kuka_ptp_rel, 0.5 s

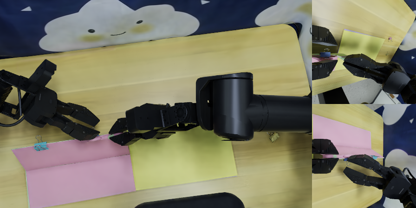R joints -51 -39 65 -132 -54 59 15, 289 110 125, -3 71 -70, 100 3 0, 9. L joints 58 124 24 -103 79 7 -60, 315 167 119, -35 -72 -60, -85 -2 52, 36. Camera 156 25 1018, 22 -3 -98, -13 -99 0

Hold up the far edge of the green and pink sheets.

R: PTP_REL {A1 0.08, A2 -0.06, A3 0.09, A4 0.10, A5 0.26, A6 -0.13, A7 0.09}
R: GRIP(0.0)
L: PTP_REL {A1 -5.34, A2 -0.35, A3 -0.08, A4 0.04, A5 1.14, A6 3.74, A7 -3.36}
L: GRIP(39.8)
